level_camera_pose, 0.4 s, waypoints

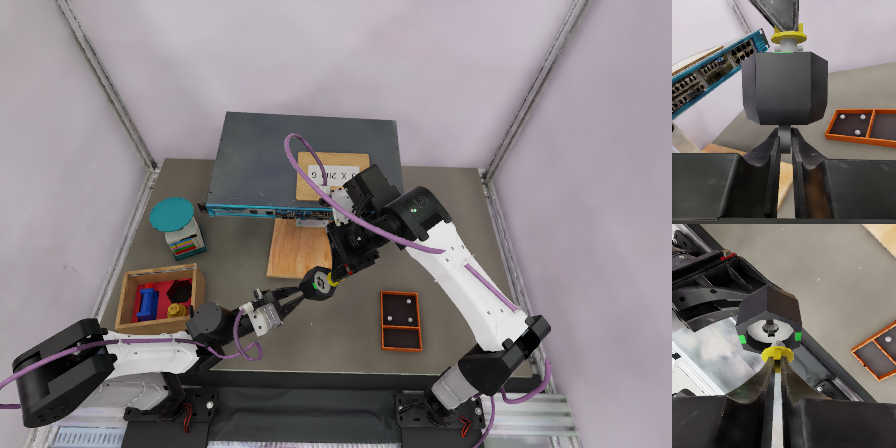R 17 657 336, -55 83 10, 71 41 57, 5. L -42 733 336, 90 -24 38, 44 40 -80, 9. Camera 964, 2 82 57, 100 -3 0
R504664334445583510571541557005 L489683334590476538544540420009

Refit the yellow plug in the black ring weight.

R502664334442581509568543559000 L489683334590476538544540420000
